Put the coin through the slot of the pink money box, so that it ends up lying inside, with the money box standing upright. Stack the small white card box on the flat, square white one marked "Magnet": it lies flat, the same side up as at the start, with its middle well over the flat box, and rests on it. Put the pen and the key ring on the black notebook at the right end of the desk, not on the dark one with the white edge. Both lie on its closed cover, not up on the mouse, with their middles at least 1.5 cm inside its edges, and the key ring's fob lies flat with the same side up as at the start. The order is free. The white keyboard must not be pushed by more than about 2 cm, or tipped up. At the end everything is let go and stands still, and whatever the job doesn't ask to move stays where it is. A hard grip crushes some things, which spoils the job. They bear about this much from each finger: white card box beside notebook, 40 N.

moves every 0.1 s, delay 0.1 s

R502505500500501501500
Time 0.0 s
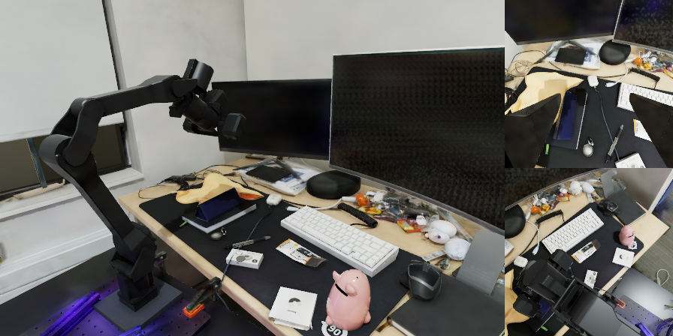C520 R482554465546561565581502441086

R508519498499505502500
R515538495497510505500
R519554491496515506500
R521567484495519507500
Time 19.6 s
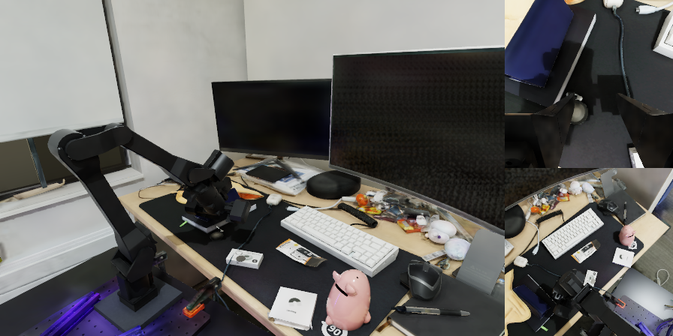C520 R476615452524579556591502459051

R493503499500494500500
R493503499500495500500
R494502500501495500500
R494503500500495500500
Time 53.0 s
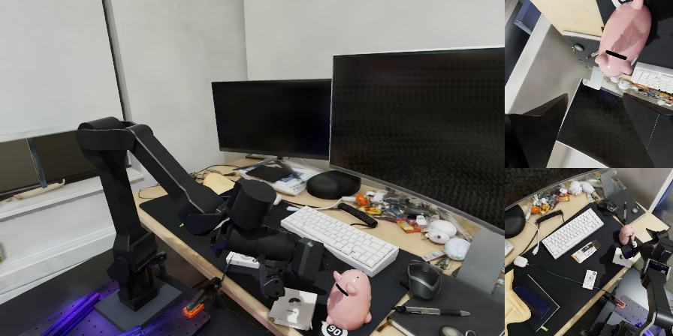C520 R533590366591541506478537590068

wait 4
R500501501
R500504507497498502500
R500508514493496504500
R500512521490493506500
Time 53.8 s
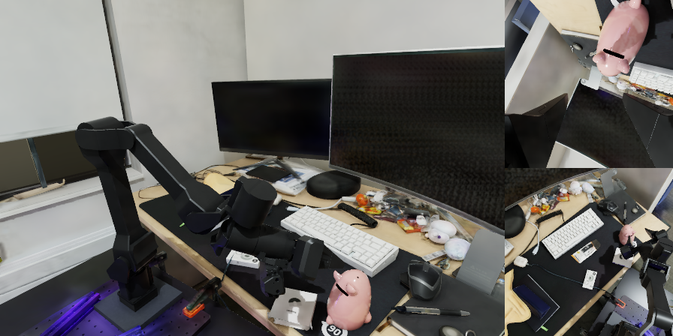C520 R533591369590543507474540588068

R499516528487490508500
R497519534483488509500
R493521539480485510500
R489523541478482511500
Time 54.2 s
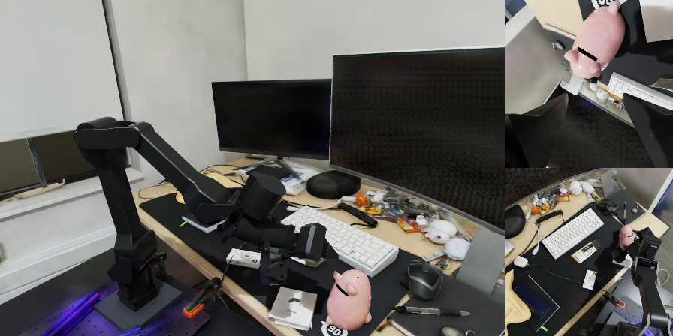C520 R532598383583555510455554571068

R485523543476479512500
R480523543473476512500
R476522543472473512500
R472522540471471511500
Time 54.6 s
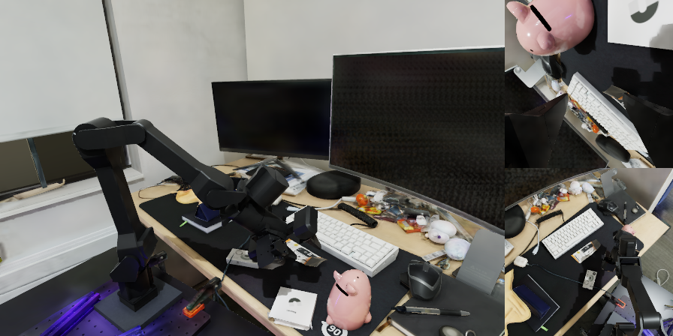C520 R524607400568573513427562529068

R468520537470469510500
R465518532469468510500
R464516528470467510500
R465512523471467509500
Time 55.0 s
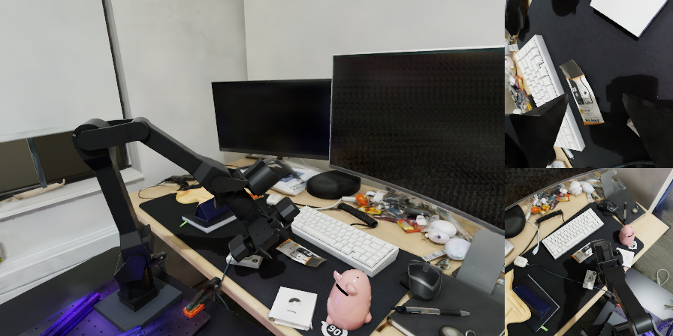C520 R510615414551585507420551469068

R466509518473467507500
R468506514474468506500
R471505509476470506500
R475502507479473505500
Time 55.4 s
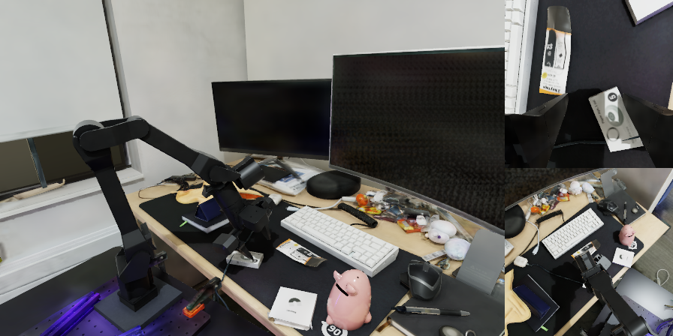C520 R497618420542591496441524423068

R479501504482477504500
R484500503485482503500
R488500501489487503500
R494499501494492502500
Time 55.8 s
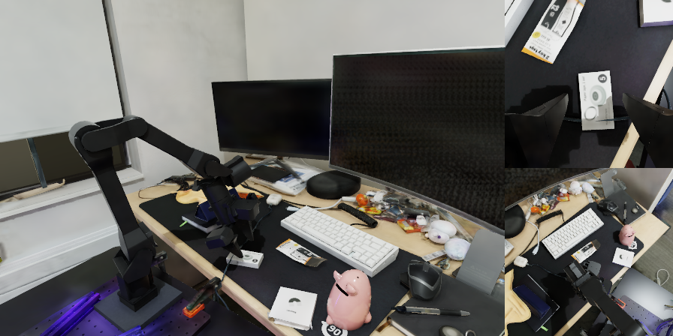C520 R490618421540591488464504407068

R498499500498497501500
hold
hold
hold
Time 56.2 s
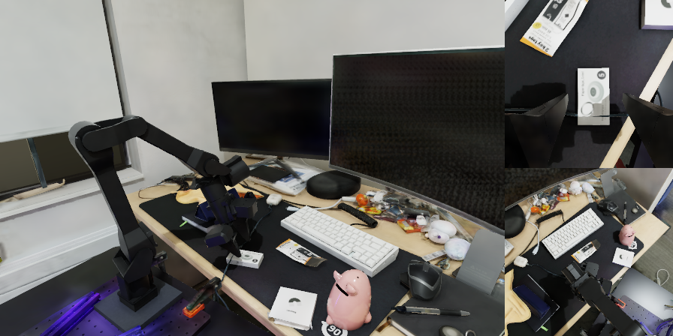C520 R489618421539591488467502406068

hold
R500509500
R501524501
R500529500500499500500
R500516500
R500505500
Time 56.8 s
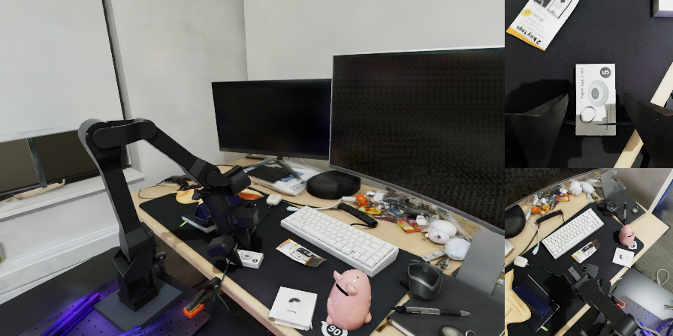C520 R490626421540591488467502406068

hold
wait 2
R499500500500500500495
R500500500500500500495
R500500499500500500492
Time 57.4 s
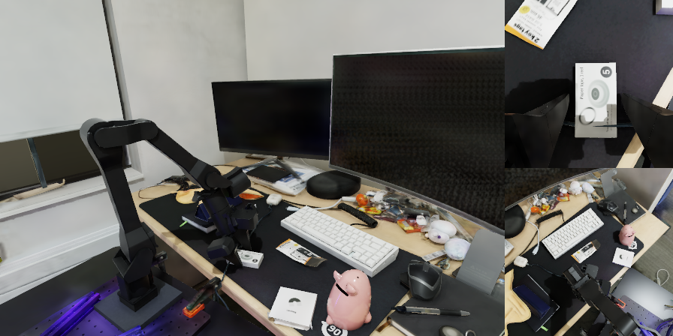C520 R490626421540591488467502405061

R500500500500500500492
R500500500500500500495
R499500500500500500492
R500500500500500499492
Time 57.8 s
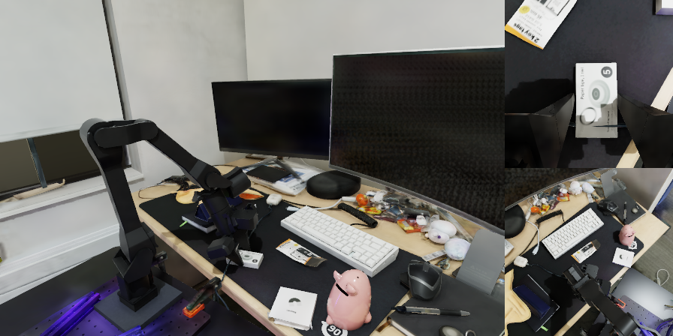C520 R490626421540591488467502405049

R500500500500500500492
R500500500500500500492
R500500500500500500495
R500500500500500500495
